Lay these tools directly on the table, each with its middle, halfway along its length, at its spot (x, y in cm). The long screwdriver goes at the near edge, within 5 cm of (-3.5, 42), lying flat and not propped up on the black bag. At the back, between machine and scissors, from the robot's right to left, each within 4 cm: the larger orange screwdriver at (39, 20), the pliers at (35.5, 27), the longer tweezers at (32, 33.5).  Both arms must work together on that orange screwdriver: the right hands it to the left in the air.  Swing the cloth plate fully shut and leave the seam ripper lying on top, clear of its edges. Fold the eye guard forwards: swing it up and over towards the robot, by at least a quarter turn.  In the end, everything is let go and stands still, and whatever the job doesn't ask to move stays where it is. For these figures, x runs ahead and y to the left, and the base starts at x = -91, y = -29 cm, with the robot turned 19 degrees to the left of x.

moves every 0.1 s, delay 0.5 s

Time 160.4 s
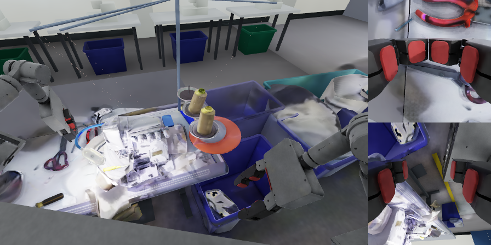C545 R555668316462593502492499400106e617614270 L349680405492597522542523412001e363579312 E508545

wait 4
L499490498500500500540
L497481496500500500540
L492470485499497498540
L487464475499493495540
L482465463498488492540
L480469454497484489534
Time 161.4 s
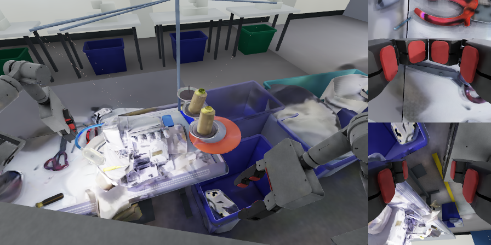C545 R555668316463593502492499400106e617614270 L350679404492597522542523412003e361579311 E508545

L480471452497483489538
L481471453497484489512
L484476460498487491500
L486480468498489493500
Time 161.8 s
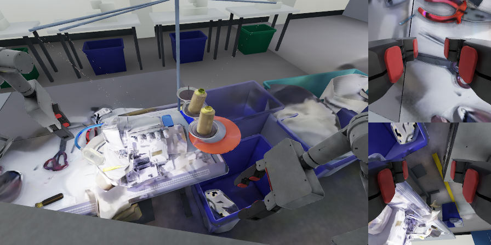C545 R555668316463593502492499400106e617614270 L345665395497598520552519416075e354576307 E508545

L490487477498493495500
L494491485499495496500
L497496493500497498500
L499499498
